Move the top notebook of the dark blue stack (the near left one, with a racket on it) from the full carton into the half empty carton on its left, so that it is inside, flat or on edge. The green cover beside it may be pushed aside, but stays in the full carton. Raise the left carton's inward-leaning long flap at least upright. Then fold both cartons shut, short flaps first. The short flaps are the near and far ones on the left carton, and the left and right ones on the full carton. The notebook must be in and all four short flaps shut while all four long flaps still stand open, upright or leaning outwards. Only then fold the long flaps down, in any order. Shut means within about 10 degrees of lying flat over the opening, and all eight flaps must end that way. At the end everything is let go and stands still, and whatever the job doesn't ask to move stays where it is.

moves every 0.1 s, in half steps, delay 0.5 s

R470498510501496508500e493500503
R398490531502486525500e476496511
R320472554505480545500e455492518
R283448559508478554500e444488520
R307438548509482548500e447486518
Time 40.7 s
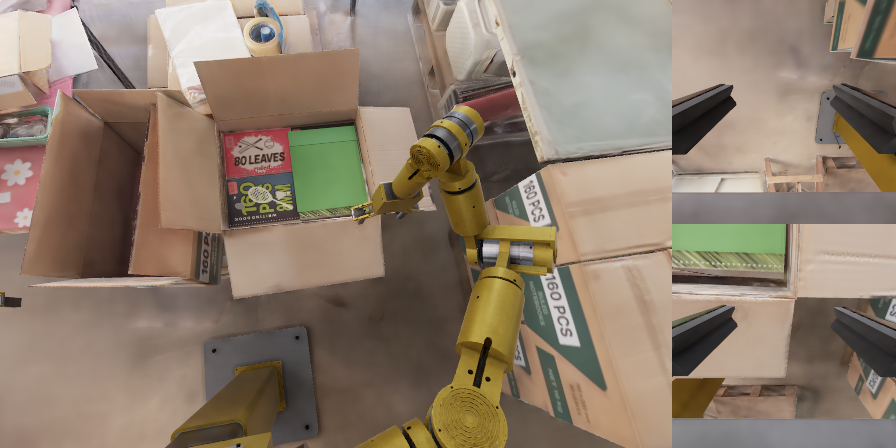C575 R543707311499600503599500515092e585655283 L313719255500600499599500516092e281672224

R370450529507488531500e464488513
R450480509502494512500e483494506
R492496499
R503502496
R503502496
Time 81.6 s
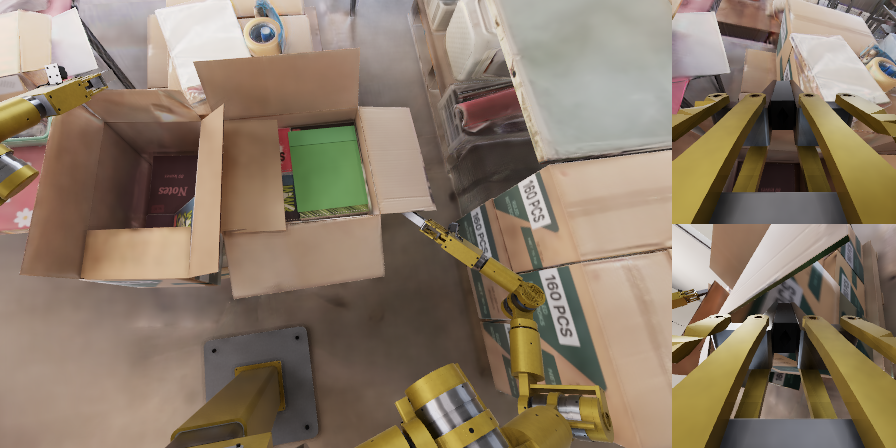C575 R566722323427524564553579531000e621683199 L377676389508561579597477508000e333633258

R490474497 L497508479
R492476497 L499504480
R490476499 L499504480
R490474499 L499502480
R490474497 L499504478
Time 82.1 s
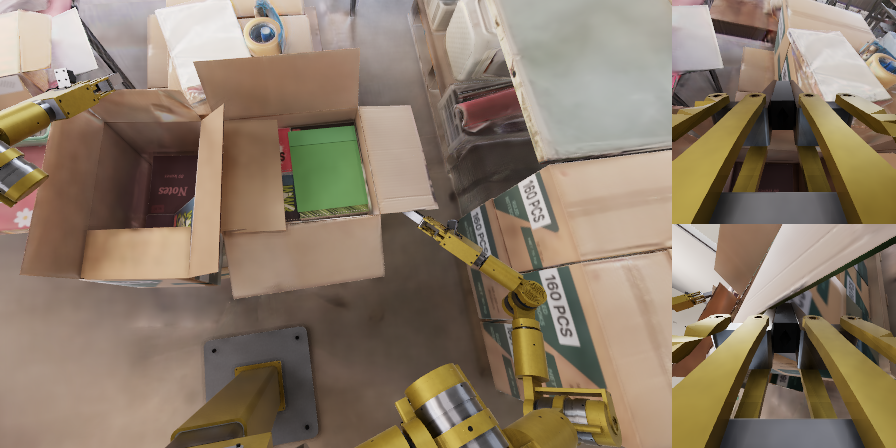C575 R563716323427524564553579531000e622680198 L379679388509561579597477507000e333635258

R490476497 L499502480
R488478496498500498500 L499502480
R486478496 L499504478
R486480496499498496500 L499504478
R484480498499498494500 L499504480
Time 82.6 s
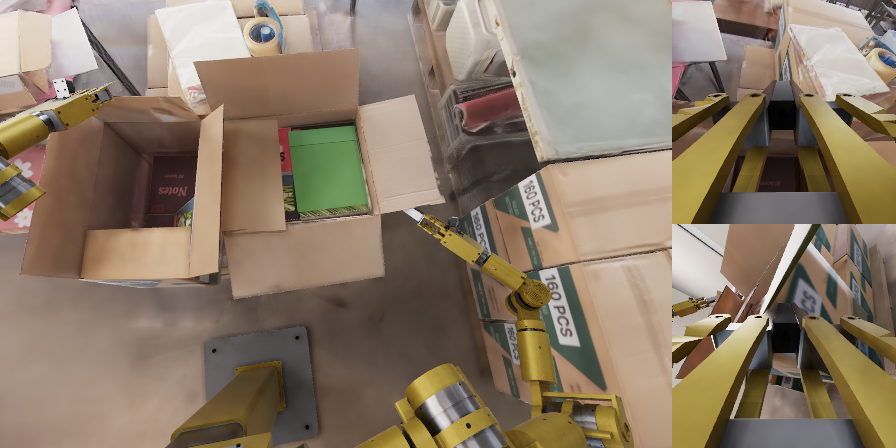C575 R560709323427524564553579531000e624676197 L379680382508560579597477507000e327637257

R482482497499498494500 L499504480
R481484495497496493500 L499506480
R479484495497496493500 L501508480
R478486497497498492500 L501508480
R476486496495496491500 L499508478
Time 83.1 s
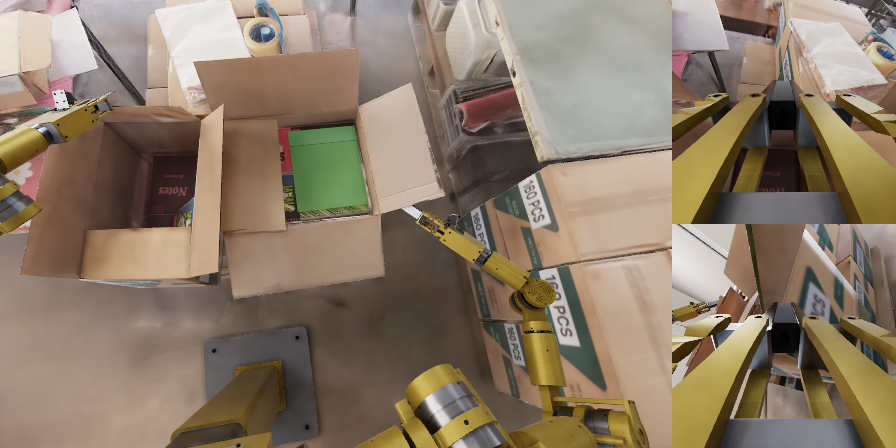C575 R557703323427526563555578530000e627671196 L379680377509561579597477507000e322639257

R475488494495496491500 L499508480
R476490496496496489500 L499508480
R475490494496496489500 L501508480
R475490494496496489500 L501510482
R475492492496496489500 L501510482
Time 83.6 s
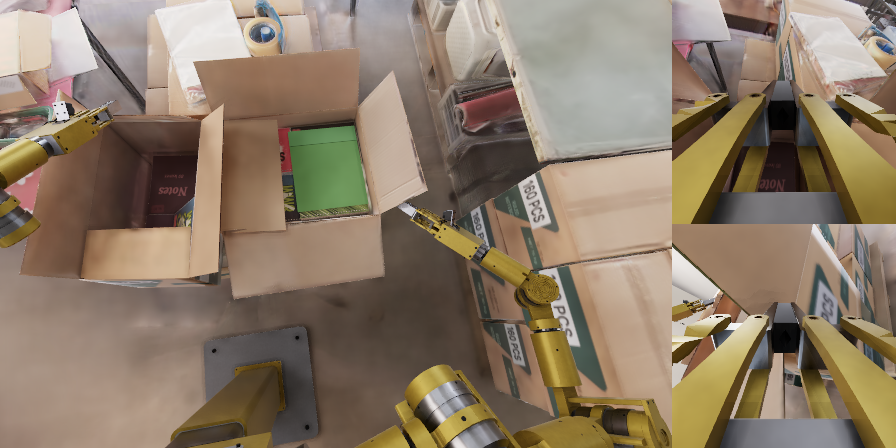C575 R552699323428533561559575529000e631663199 L380682371509561579597477507000e319641256

R475492494496496489500 L499512480
R473494494496494489500 L499512480
R473496494496494489500 L499512482
R474498496496496489500 L501514482
R474502496496496489500 L501514482
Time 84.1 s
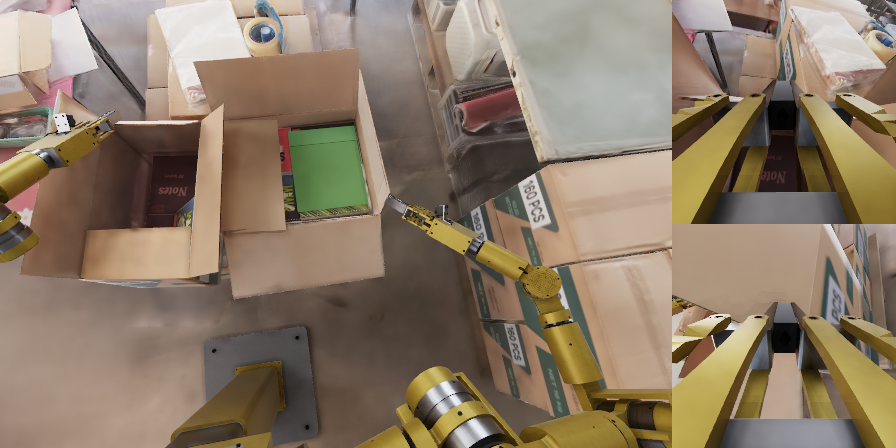C575 R546695322430541558565571528000e636652204 L380684366509561579597477507000e316643255

R474504496496496489500 L500514484
R472504498496496489500 L500516486498500502500
R472506498496496489500 L500518486495500503500
R474510496498494490500 L500516488496502501500
R474512498498494490500 L499518490494502501500
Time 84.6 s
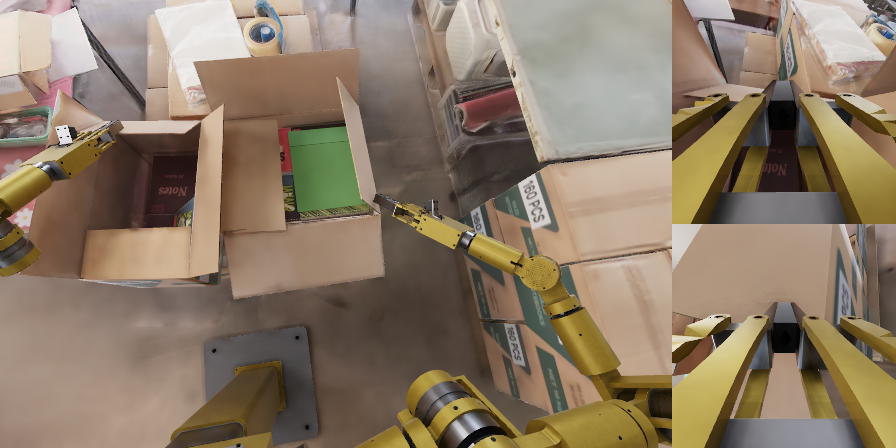C575 R539694321432550554570566527000e637641212 L380687361509561579597477507000e314646254

R474514498496496489500 L501520490493500503500
R472512500496496489500 L501516494493500503500
R472512500496496489500 L501520494492500503500
R472512498498496490500 L501518496492500503500
R472512498498494490500 L503518496491500505500
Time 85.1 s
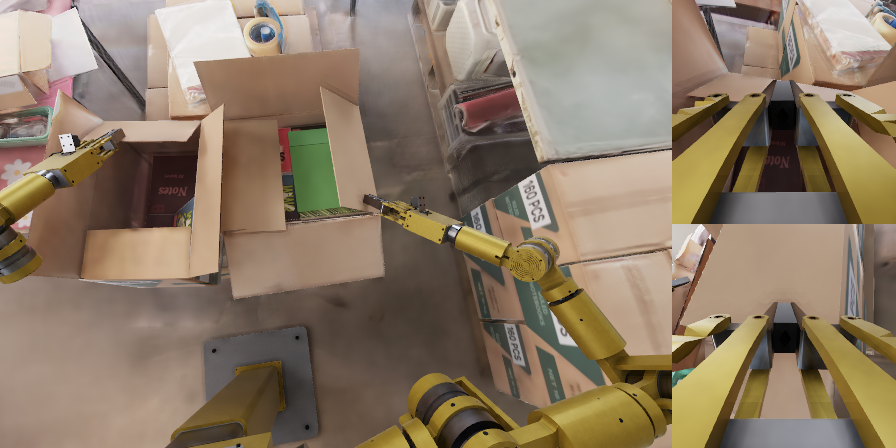C575 R533695321436558550575561526000e637635222 L380692357508564577597479507000e314647254

R472512500496494489500 L500518498491500505500
R474512500495496491500 L500518498489500504500
R472512500498496490500 L500520498489500504500
R474514498496496489500 L502518498491500505500
R478512499497496493500 L503520496492500503500
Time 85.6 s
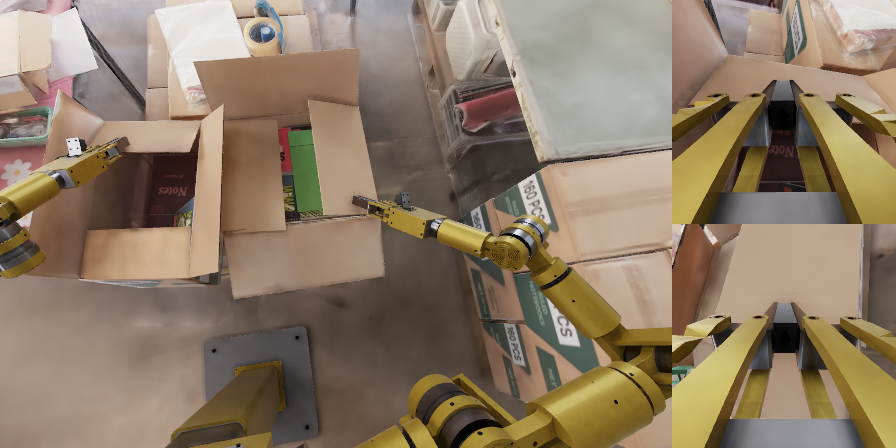C575 R526699321440566545580554526000e634630234 L379697356506570571598482509000e316646254

R486514500 L503518496492500503500
R492514497 L500516498493500503500
R494516497 L502514498
R498500498 L501514496
R503484496 L501514494
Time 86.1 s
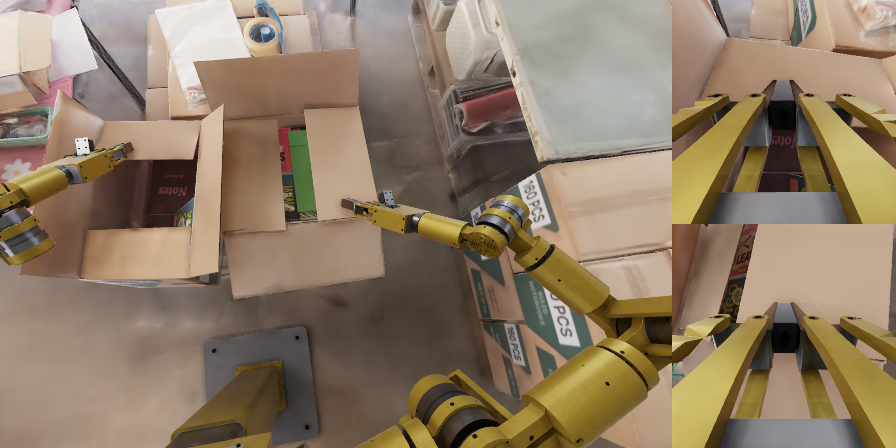C575 R520702321445572541583549526000e629625245 L379703355503576564599487511000e321644256

R504474499 L501498496
R506472501 L498480498
R508472501e505494491 L498472500
R510476499e506496489 L500470502
R512474502 L500470502
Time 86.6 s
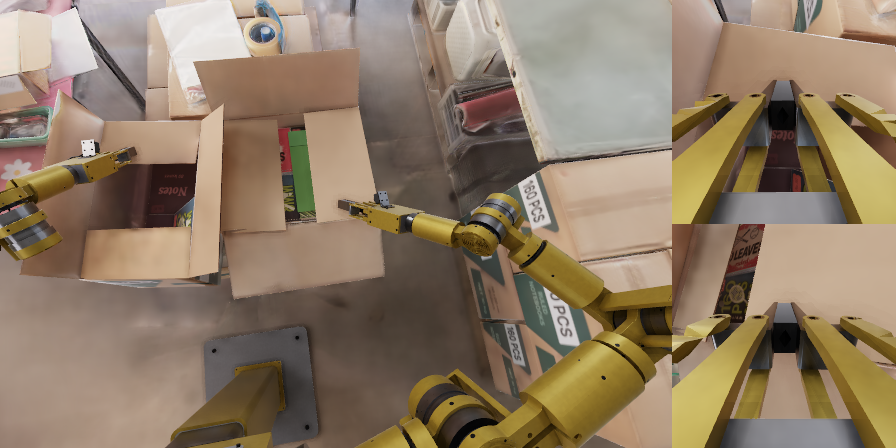C575 R519704321445573541584548526000e628624247 L379707354502578562599489511000e323643256

R514476500 L498470500
R516478498 L498470500
R518478499 L496470499
R518478499 L496470499
R516480498 L498470500
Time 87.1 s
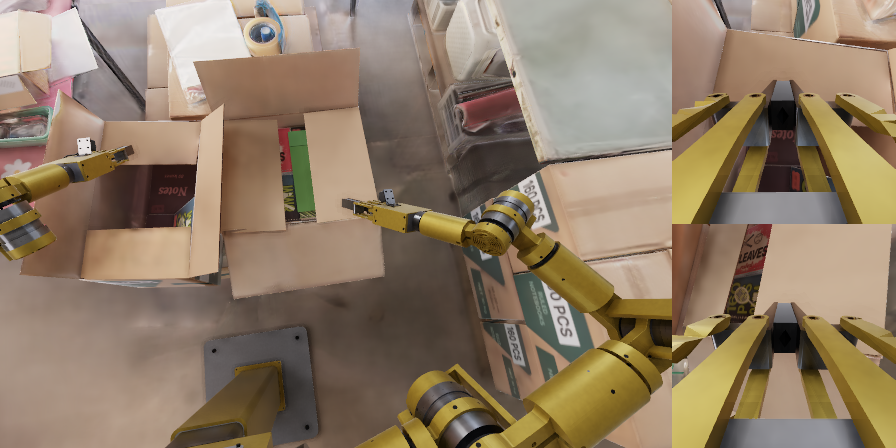C575 R521698320445573540584548527000e630625244 L379702354502578562599489511000e323641256

R510488499 L498482500
R504494503 L500492500
hold
hold
hold
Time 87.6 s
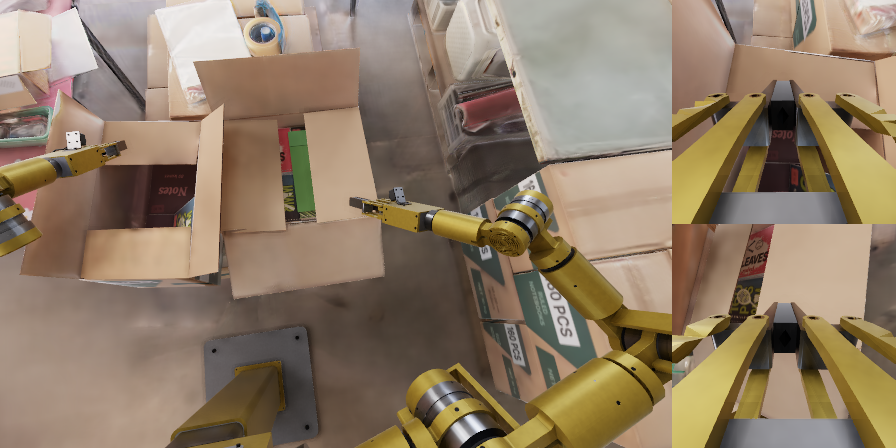C575 R526693319445573540584548527000e631627240 L378695353502578562599489511000e323637257

L525496496498502498500e516492502
L588484477493504493500e551472508
L661466449490506486500e598448508
L714450420488508484500e630430499
L739442388486510486500e654418482
L727442370487510490500e655418464
L700454364491508493500e639430450
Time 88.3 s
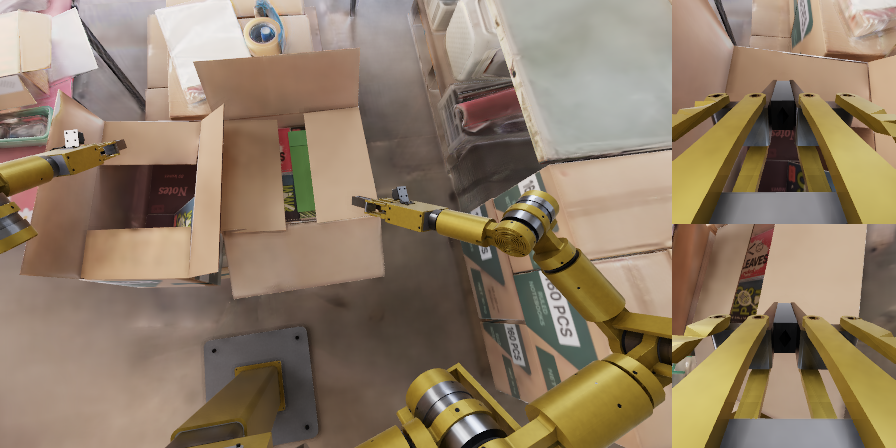C575 R526692319445573541583548526000e632628239 L385693351504580560599487511000e330633256

L648466384495506495500e609448449
L588480424496506499500e566468463
L535490471e531486482
L509496495
hold
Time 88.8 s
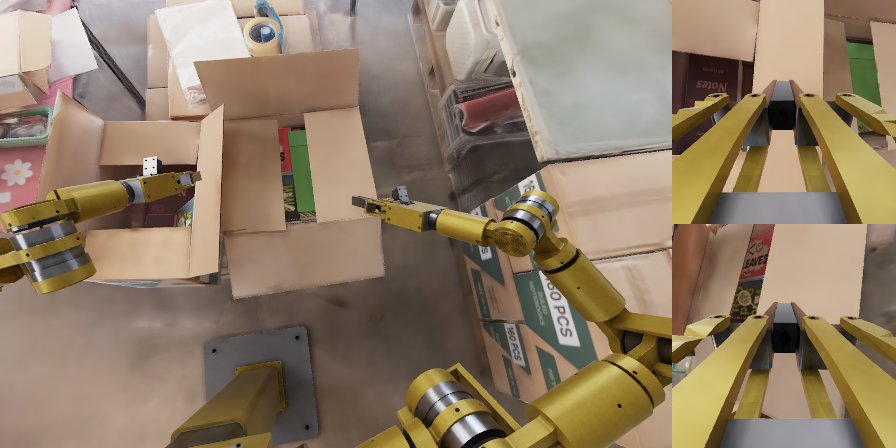C575 R526692319445573541583548526000e632628239 L441682322518586548597475508000e359617253

hold
hold
R502502502e500500502
R511504510501498496500e497498506
R525508520499498490500e494494513
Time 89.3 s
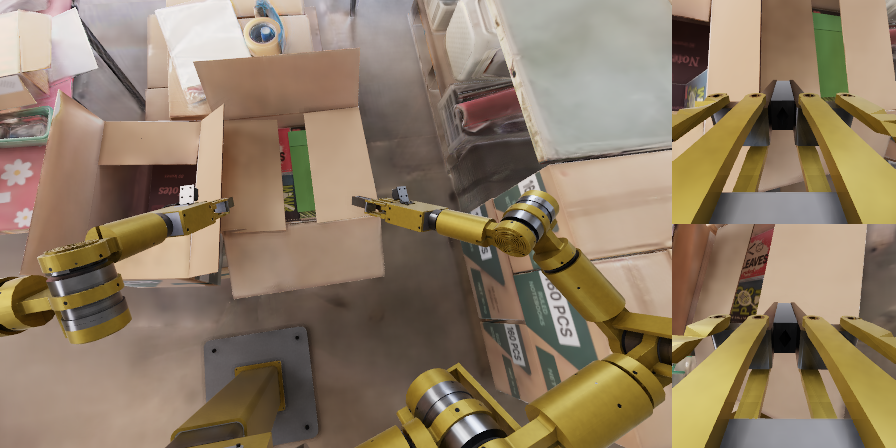C575 R526692319445573541583548526000e632627240 L452679312520587546597475506000e371611247

R536512530498498488500e491492519
R543514537498496486500e489492523
R553518540496496483500e486494528
R555522540495494481500e483496534
R555526536492492483500e478498539
R554532530488490484500e476504541
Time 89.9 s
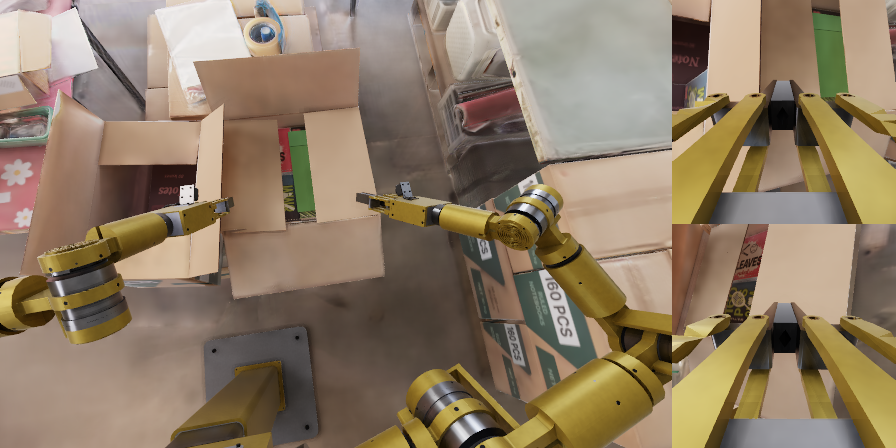C575 R531693323449576540586543528000e631627242 L452679312520587546597475506000e371611247

R553536522484490486500e473508547
R547540511481488489500e471516546
R540542502479486493500e471522544
R532552487476486496500e469530544
R524550475475486502500e470538540
